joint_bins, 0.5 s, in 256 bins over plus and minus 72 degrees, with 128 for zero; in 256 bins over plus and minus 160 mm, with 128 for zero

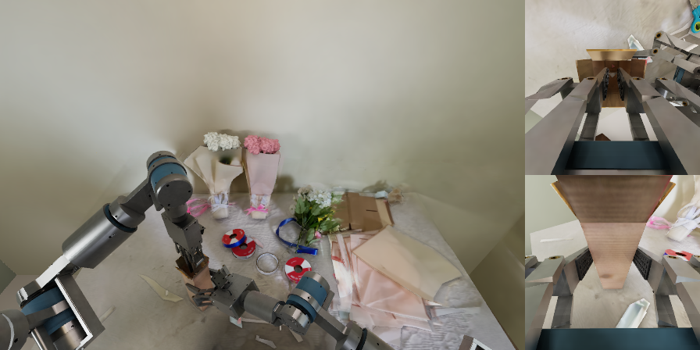R joints 128 -93 -144 -77 27 42 2, 440 189 131, 52 70 -50, 80 -60 0, 54. L joints -128 -92 139 -97 -31 121 -23, 443 191 175, 1 0 -100, -60 -80 0, 14. Torso joints 55. Base. Camera 49 -1 806, 80 1 -61, 0 -100 0

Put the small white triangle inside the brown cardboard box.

128 128 128 128 128 128 128 140 131 129 129 129 130 124 129 80 128 128 128 128
